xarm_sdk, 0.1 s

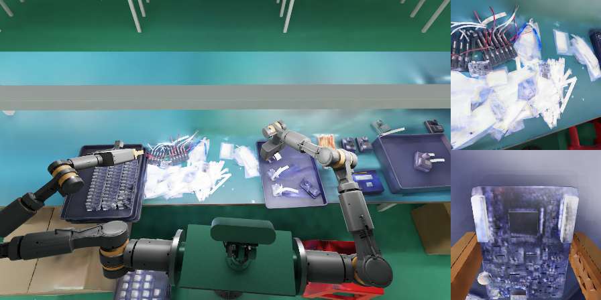R 563 -176 33, -1 0 -100, -61 79 1, 40. L 360 427 348, 61 -41 -68, -12 -89 43, 72. Camera -92 40 1170, 51 2 -86, 6 -100 1
right.set_servo_cartesian([563.1, -176.4, 33.5, 179.6, -0.2, -142.3])
right.set_gripper_position(472)
left.set_servo_cartesian([359.8, 426.9, 348.4, 147.4, -36.4, 12.9])
left.set_gripper_position(847)

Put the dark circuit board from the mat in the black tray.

right.set_servo_cartesian([564.2, -177.9, 17.9, 179.5, -0.7, -142.6])
right.set_gripper_position(300)
left.set_servo_cartesian([359.8, 426.8, 348.3, 147.4, -36.4, 12.9])
